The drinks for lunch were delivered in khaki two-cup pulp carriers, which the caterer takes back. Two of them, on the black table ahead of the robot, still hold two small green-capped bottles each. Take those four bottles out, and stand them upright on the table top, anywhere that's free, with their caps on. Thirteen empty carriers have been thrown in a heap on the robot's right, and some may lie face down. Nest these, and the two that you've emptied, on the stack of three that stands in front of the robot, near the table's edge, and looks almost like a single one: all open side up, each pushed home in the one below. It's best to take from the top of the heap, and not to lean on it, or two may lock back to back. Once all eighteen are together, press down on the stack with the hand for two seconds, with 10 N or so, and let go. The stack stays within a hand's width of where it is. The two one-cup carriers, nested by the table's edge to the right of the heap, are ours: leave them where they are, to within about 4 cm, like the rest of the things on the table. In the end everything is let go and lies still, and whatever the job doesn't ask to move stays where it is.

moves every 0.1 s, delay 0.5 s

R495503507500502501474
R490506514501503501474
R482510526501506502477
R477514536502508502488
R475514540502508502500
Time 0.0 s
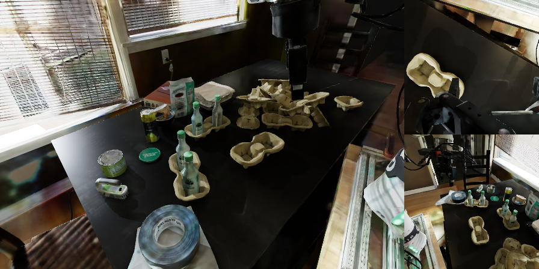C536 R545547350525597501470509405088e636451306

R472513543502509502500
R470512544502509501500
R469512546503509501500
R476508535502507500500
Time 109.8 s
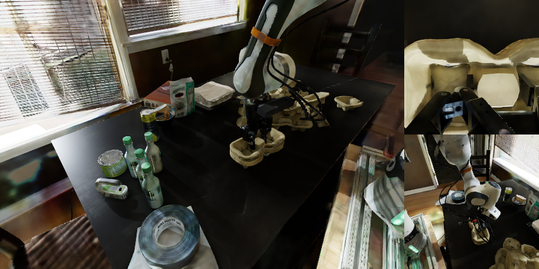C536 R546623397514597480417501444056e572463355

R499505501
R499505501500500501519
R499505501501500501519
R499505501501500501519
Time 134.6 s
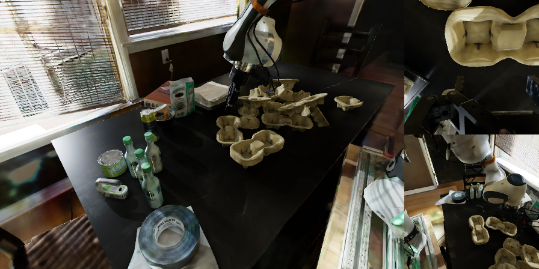C536 R520605442473596507490504401077e583465368

R504534497499500493500
R506533501500500495500
R504530505501500497500
R502527507
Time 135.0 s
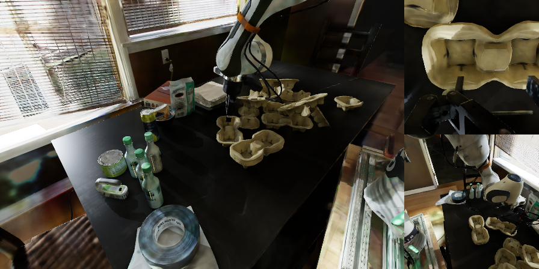C536 R520616435494600500493500400077e573471367

R500527506
R500519505
R499511505
R498504504
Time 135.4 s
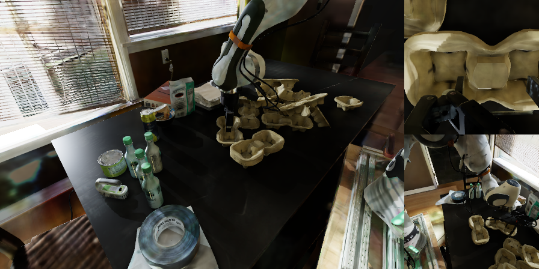C536 R521627433499600497493497400077e567477369

R498499504
R498498503502500500460
R499498502502500500460
R500499501501500500460
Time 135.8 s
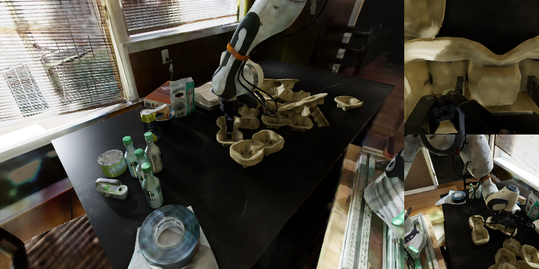C536 R522634433500600498493498400077e565481372

R501500500501500500460
R501500500501500500460
R501500500501500500460
R501492499500500500460
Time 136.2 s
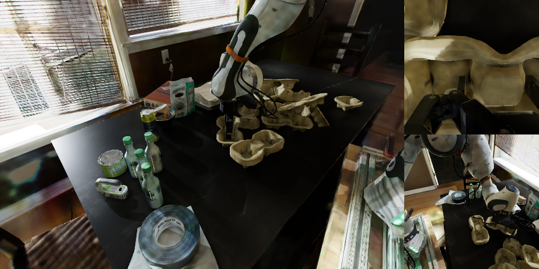C536 R521634434500600498493498400068e565482372

R501484499
R502473499
R503462498
R505455495
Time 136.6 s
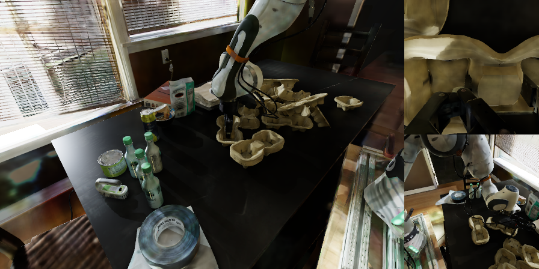C536 R521634434500600499494499400060e565482372

R509451491
R511451488
R512453487
R512466486
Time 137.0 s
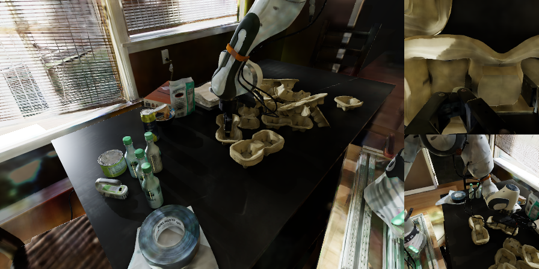C536 R520631436500600501494500400060e565481371

R512478487
R511489487
R510494488498500498490
R509496489
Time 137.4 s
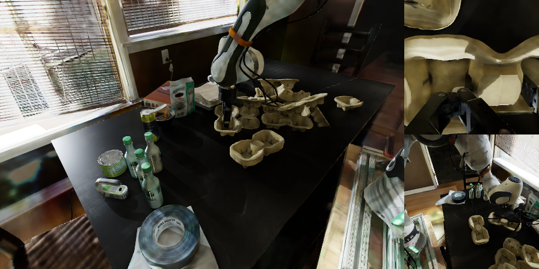C536 R519618437498600501493501400060e569474368

R508495490
R507494491
R504494494
R502495496
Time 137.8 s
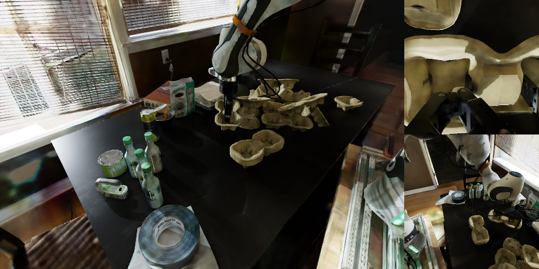C536 R520614436498600501493501400060e571470365

R501497498
hold
hold
R499502501
